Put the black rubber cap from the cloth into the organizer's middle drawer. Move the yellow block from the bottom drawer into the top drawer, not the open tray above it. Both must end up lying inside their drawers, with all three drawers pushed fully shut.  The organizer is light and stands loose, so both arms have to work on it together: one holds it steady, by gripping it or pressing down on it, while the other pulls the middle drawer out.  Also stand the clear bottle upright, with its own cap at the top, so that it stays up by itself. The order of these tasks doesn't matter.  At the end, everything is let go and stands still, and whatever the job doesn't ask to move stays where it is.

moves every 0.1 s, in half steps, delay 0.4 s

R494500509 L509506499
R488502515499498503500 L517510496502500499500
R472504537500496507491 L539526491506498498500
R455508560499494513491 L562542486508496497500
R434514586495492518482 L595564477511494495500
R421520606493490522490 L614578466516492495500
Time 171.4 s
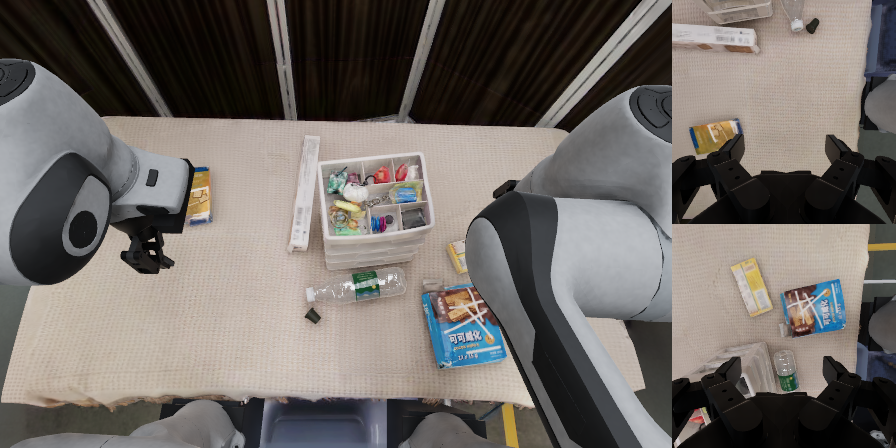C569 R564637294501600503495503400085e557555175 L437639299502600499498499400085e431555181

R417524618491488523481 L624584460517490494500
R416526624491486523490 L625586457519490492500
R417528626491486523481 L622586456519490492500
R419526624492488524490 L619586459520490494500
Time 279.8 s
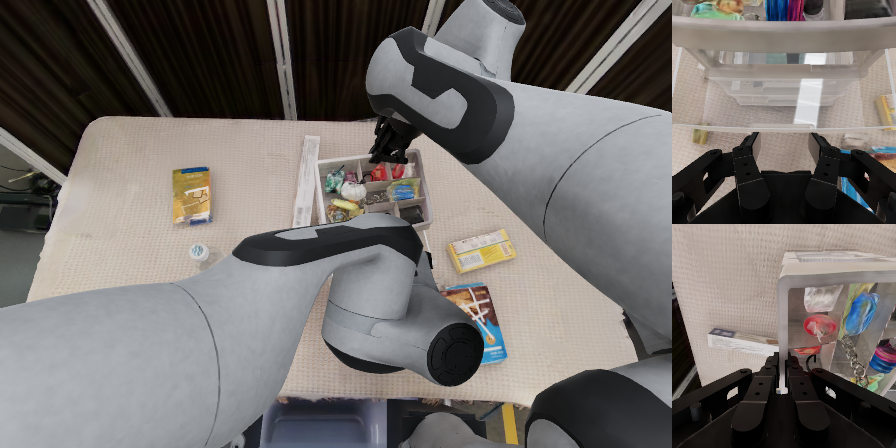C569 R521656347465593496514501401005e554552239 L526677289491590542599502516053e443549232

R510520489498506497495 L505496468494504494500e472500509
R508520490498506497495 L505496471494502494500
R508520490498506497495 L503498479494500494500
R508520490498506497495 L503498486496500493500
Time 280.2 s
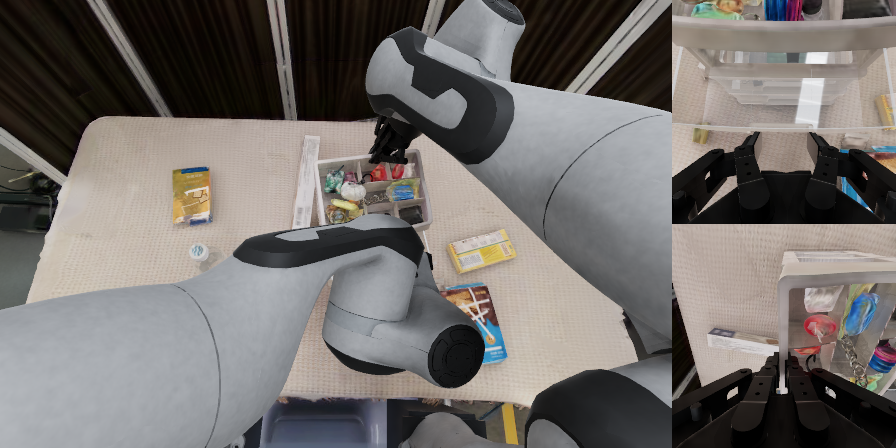C569 R521656347465593496514501401005e554552239 L526677288491590542599503516049e443549232

R508520490498506497495 L502498492497498495500
R508520490498506497495
R508520490498506497495
R508520490498506497495 L499504503
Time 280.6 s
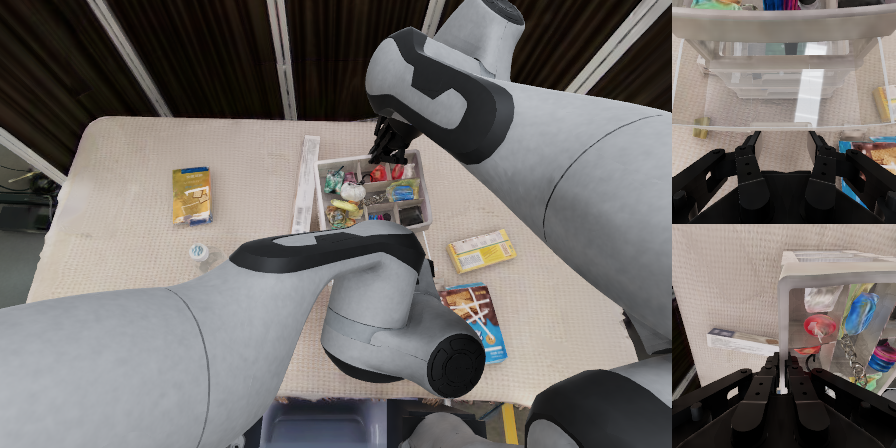C569 R521656347465593496514501401005e554552239 L526676285493591541599501515049e441549233

R508520490498506497495 L499504503
R508520490498506497495 L499504503
R508520490498506497495 L498504504
R508520490498506497495 L499504506
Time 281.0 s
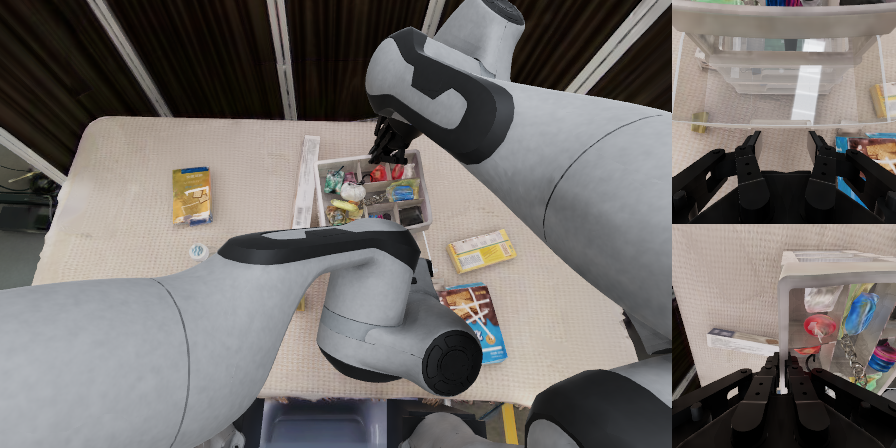C569 R521656347465593496514501401005e554552239 L527676284494592539599500515049e439549234

R508520490498506497495 L499504506
R508520490498506497495 L499504506
R508520490498506497495 L499504506
R508520490498506497495 L499504506
R508520490498506497495 L499504506
R508520490498506497495 L499504503
R508520490498506497495 L499502503
R508520490498506497495
R508520490498506497495
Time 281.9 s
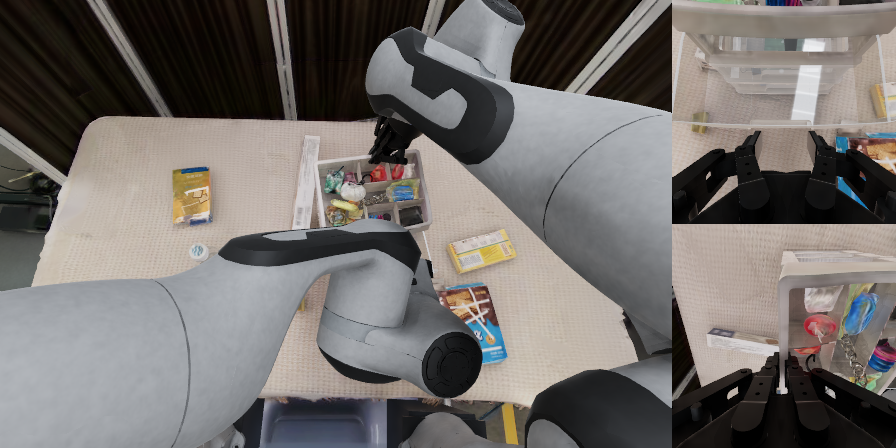C569 R521656347465593496514501401005e554552239 L527676284494592540599500515049e439549234

R508520490498506497495
R508520490498506497495
R508520490498506497495
R508520490498506497495 L501496497497500499500
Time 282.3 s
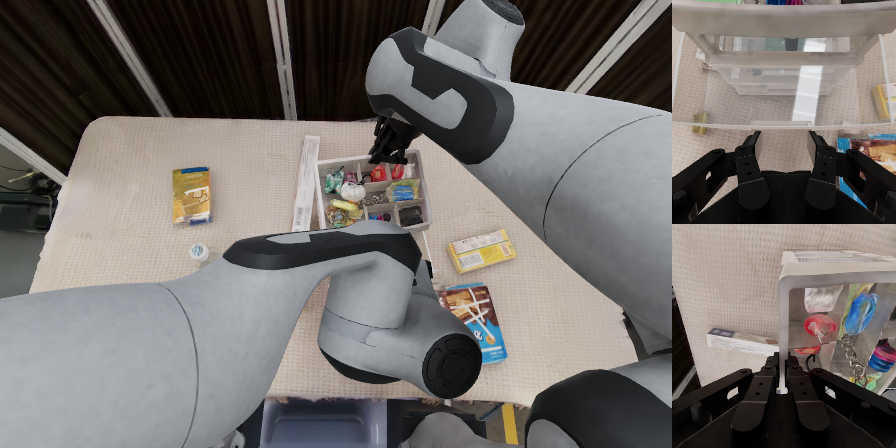C569 R521656347465593496514501401005e554552239 L526677285493591540599500515049e440549234

R508520490498506497495 L499496491494500499500
R508520490498506497495 L497492478486500497494
R508520490498506497495 L493490464478500495494
R508520490498506497495 L487486451471500495487
R508520490498506497495 L479484442463502495493e416508540
R508520490498506497495 L455488441462502496494e392514546
R508520490498506497495 L432490444463502495500
R508520490498506497495 L410494446465502494500
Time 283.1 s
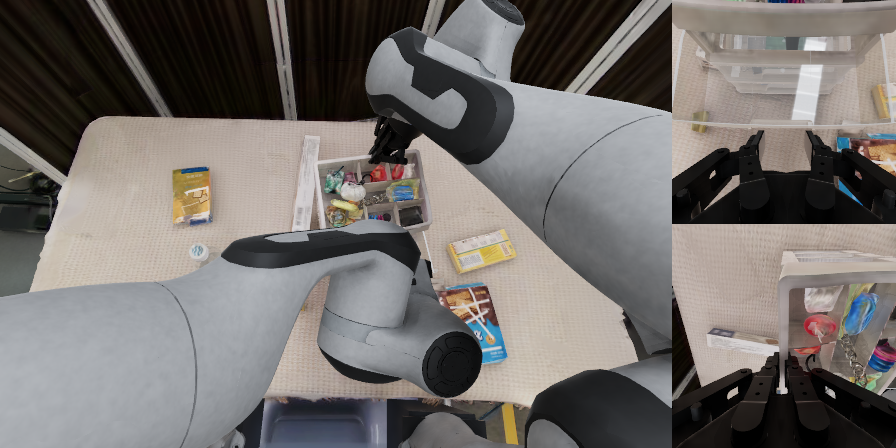C569 R521656347465593496514501401005e554552239 L527676284494592538599499516043e438549234

R508520490498506497495 L397496445465504494500
R508520490498506497495 L402494449467506493500
R508520490498506497495 L402494452470508491500
R508520490498506497495 L403494453473508491500e330560510
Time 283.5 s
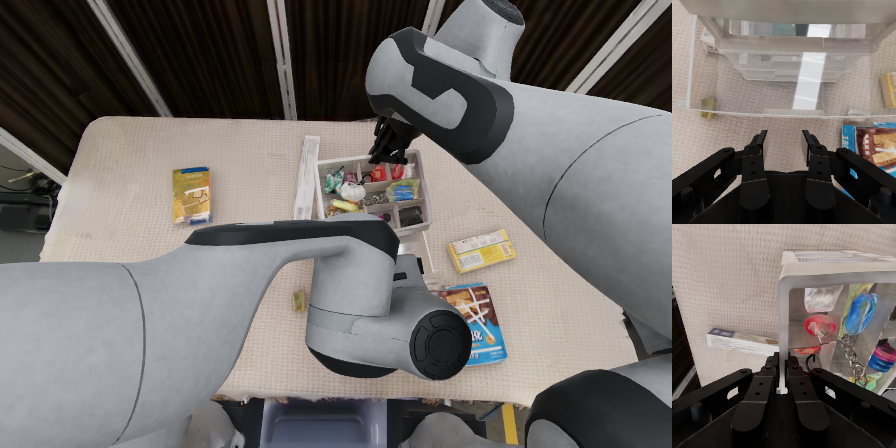C569 R521656347465593496514501401005e554552239 L520676280494596527598501518036e428550238

R508520490498506497495 L401496454473508491500e332566495
R508520490498506497495 L399502458477508491500
R508520490498506497495 L401508464481508489500
R508520490498506497495 L406512466483508489500
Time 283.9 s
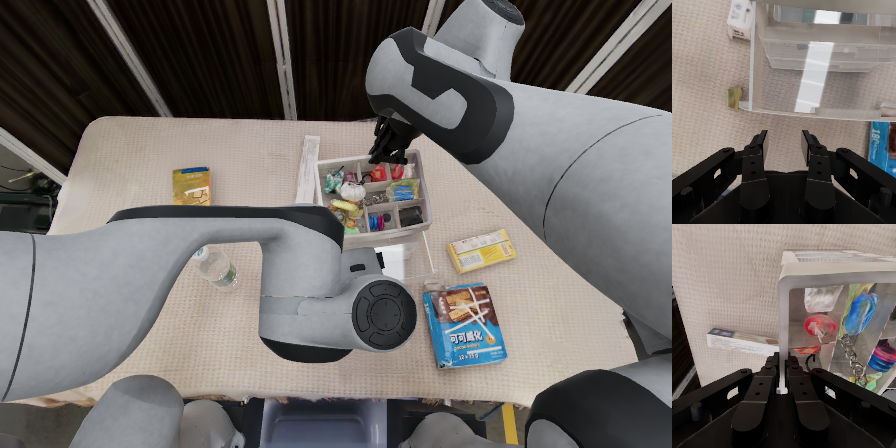C569 R521656347465593496514501401005e554552239 L506676277495599515598502519036e411554241

R508520490498506497495 L412520471485508488500
R508520490498506497495 L417528475488510489500
R508520490498506497495 L435544488492510488500
R508520490498506497495 L452556496495510489500
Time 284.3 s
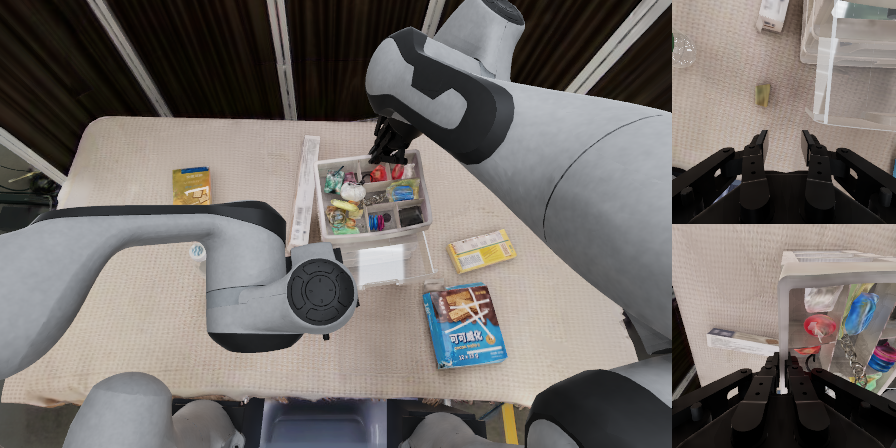C569 R521656347465593496514501401005e554552239 L491678276497600508598501519036e394560237

R508520490498506497495 L479568504497510488510
R508520490498506497495 L495572508499510491510
R508520490498506497495 L502570511501510497509
R508520490498506497495 L502554506499510503500e562472555
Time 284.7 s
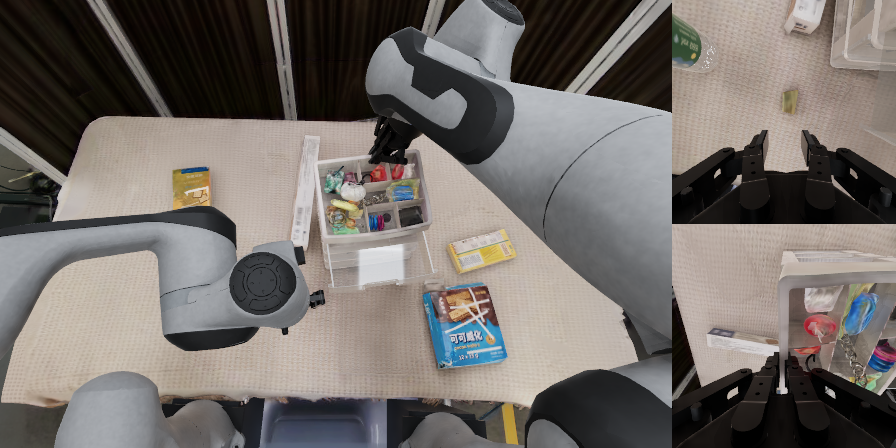C569 R521656347465593496514501401005e554552239 L478684278500600507598499519036e385565231

R508520490498506497495 L507548507500508507500e569472558
R508520490498506497495 L512540511501506504500
R508520490498506497495 L517536511
R508520490498506497495 L513534508
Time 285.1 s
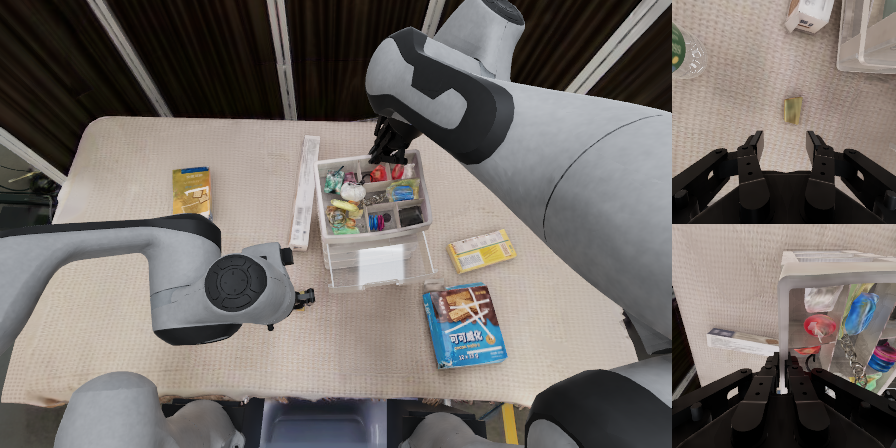C569 R521656347465593496514501401005e554552239 L477693280506600507598493516046e387564234

R508520490498506497495 L510530505
R508520490498506497495 L508526505
R508520490498506497495 L508524502
R508520490498506497495 L508524502
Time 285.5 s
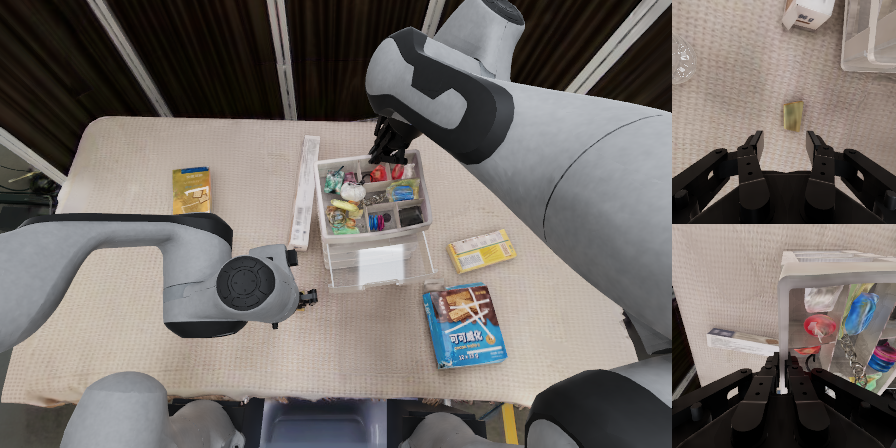C569 R521656347465593496514501401005e554552239 L478698282506600508599493515046e395561241

R508520490498506497495 L510524501
R508520490498506497495 L509520499
R508520490498506497495 L506514498
R508520490498506497495 L505510497e511504517
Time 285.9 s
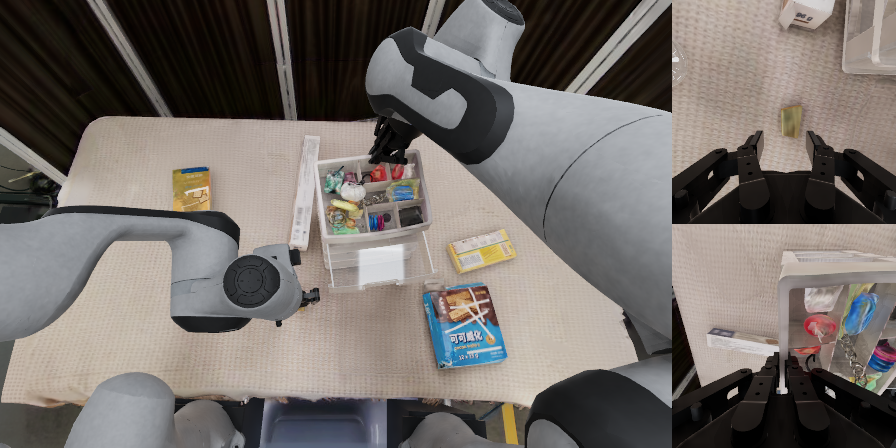C569 R521656347465593496514501401005e554552239 L479701283505600508599493515046e400559245

R508520490498506497495 L504508495e504504514
R508520490498506497495 L503508493
R508520490498506497495 L505508492
R508520490498506497495 L505506492
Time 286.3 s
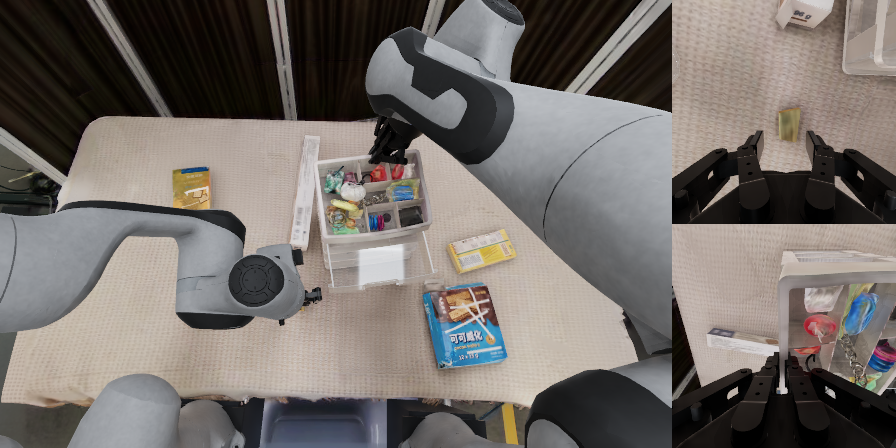C569 R521656347465593496514501401005e554552239 L480702283505600508599494515046e403559247

R508520490498506497495 L504504495
R508520490498506497495
R508520490498506497495
R508520490498506497495
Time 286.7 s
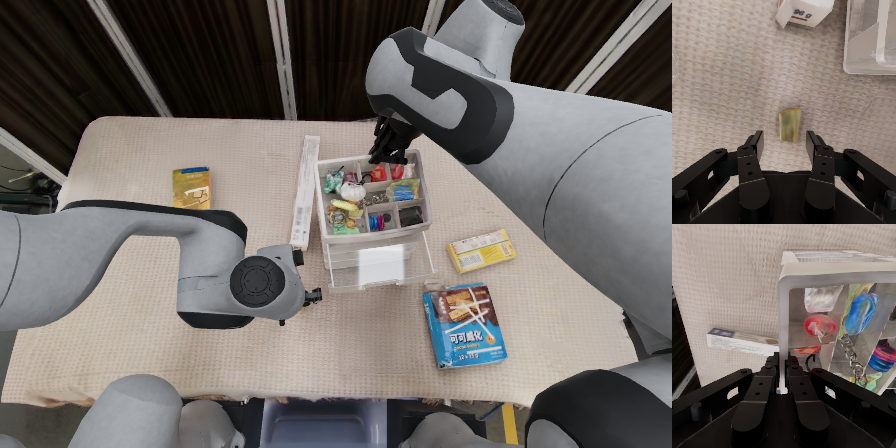C569 R521656347465593496514501401005e554552239 L480703283505600508599494514046e403559248

R508520490498506497495
R508520490498506497495 L500506507501500502506
R508520490498506497495 L503512515501500502506
R508520490498506497495 L505518516500500500506
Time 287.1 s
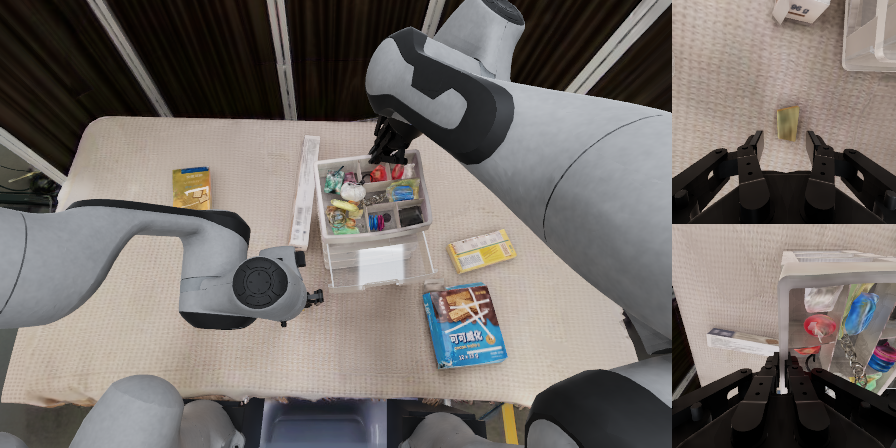C569 R521656347465593496514501401005e554552239 L480703283505600508599494514046e404560249

R508520490498506497495 L507520515
R508520490498506497495 L508520509
R508520490498506497495 L509518506
R508520490498506497495 L508512502
R508520490498506497495 L509512499
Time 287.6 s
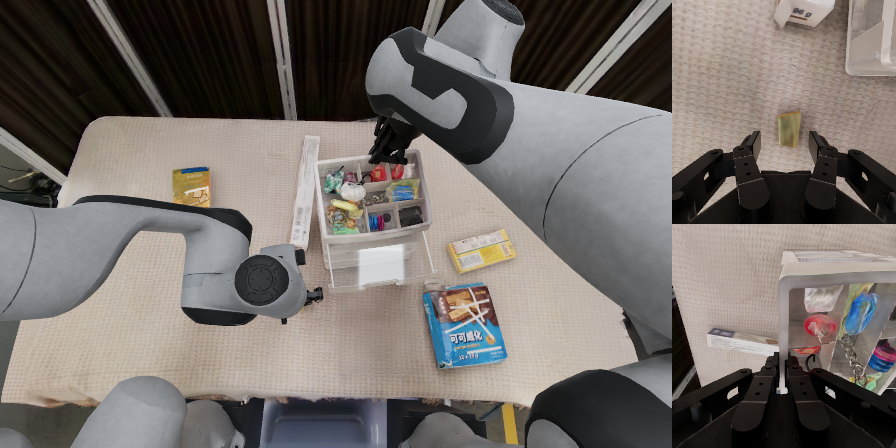C569 R521656347465593496514501401005e554552239 L480706285503600508599496514052e405560252

R508520490498506497495 L511512498
R508520490498506497495 L511512495
R508520490498506497495 L513508494
R508520490498506497495 L513502494
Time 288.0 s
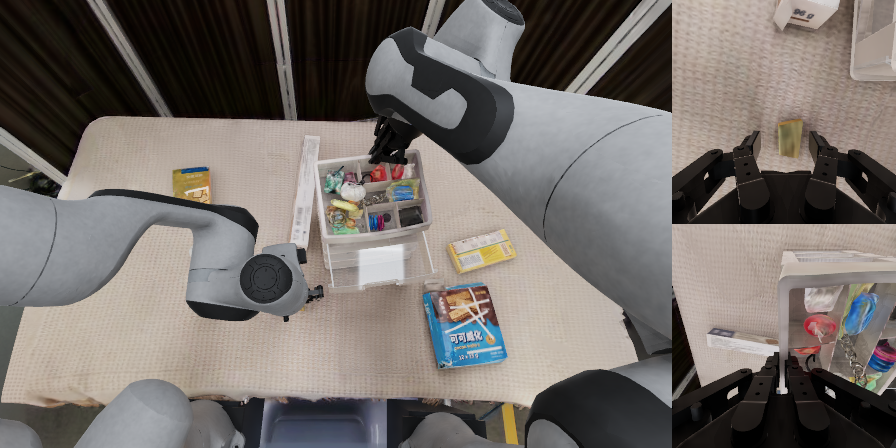C569 R521656347465593496514501401005e554552239 L480708286503600509599496514052e407561255

R508520490498506497495 L515500493497498495500
R508520490498506497495 L513500494497498495500
R508520490498506497495 L513500494
R508520490498506497495 L511500495
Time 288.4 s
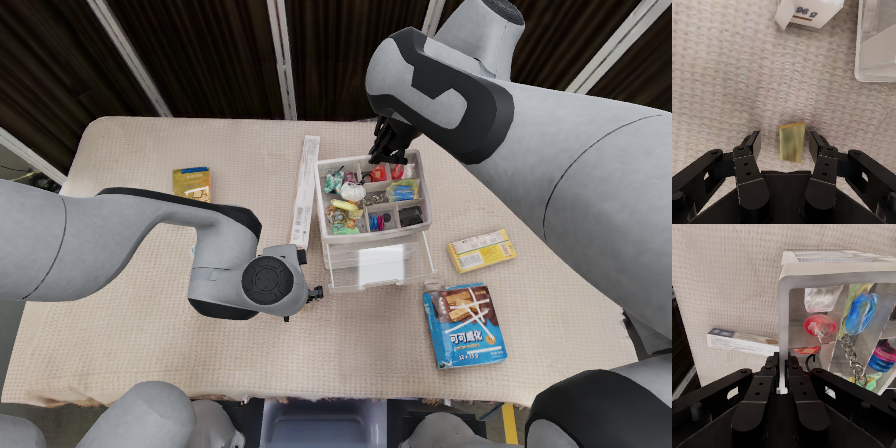C569 R521656347465593496514501401005e554552239 L480710286502600509599497513052e408562257

R508520490498506497495 L507500496
R508520490498506497495
R508520490498506497495
R508520490498506497495
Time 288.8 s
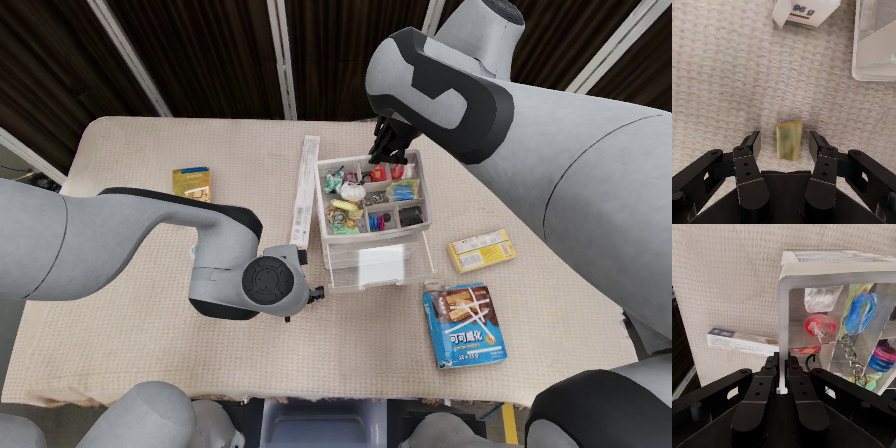C569 R521656347465593496514501401005e554552239 L481710286503600508599495514052e408562257

R508520490498506497495 L497500502
R508520490498506497495 L497500502
R508520490498506497495 L497500502
R508520490498506497495 L496500501
